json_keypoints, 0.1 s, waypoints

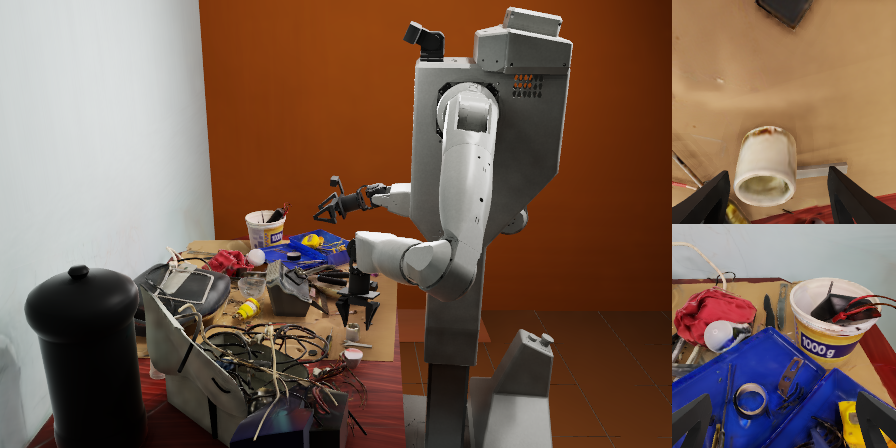R 453 -255 185, 94 -2 -33, -1 -100 3, 89. L 265 247 42, 3 21 -98, -97 23 2, 59. Camera 90 1793 901, 14 -93 -34, -99 -15 0
{"right": {"points": [340.1, -252.1, 225.0, 453.9, -200.3, 183.4, 452.5, -309.0, 186.7]}, "left": {"points": [261.5, 222.3, 159.6, 225.9, 256.3, 43.1, 303.2, 237.8, 41.2]}}

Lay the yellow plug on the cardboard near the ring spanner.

{"right": {"points": [341.0, -250.1, 226.9, 454.9, -198.3, 185.4, 453.5, -307.0, 188.7]}, "left": {"points": [260.5, 217.3, 186.7, 226.0, 250.8, 69.8, 303.7, 232.4, 68.8]}}
